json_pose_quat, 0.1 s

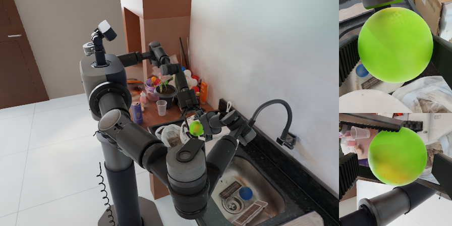R 362 -294 267, 10 73 -68, 9 -69 -72, 72. L 363 -271 247, -6 -81 -58, -94 24 -24, 67. Camera -67 -994 902, 31 77 -56, 93 -37 0
{"right": {"position": [0.362, -0.294, 0.267], "rotation": [0.394, -0.916, -0.019, -0.065], "gripper": 0.072}, "left": {"position": [0.363, -0.271, 0.247], "rotation": [0.286, 0.500, -0.735, 0.358], "gripper": 0.067}}

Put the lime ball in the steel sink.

{"right": {"rotation": [0.395, -0.916, -0.020, -0.066], "gripper": 0.075}, "left": {"position": [0.363, -0.286, 0.262], "rotation": [0.285, 0.501, -0.734, 0.359], "gripper": 0.062}}
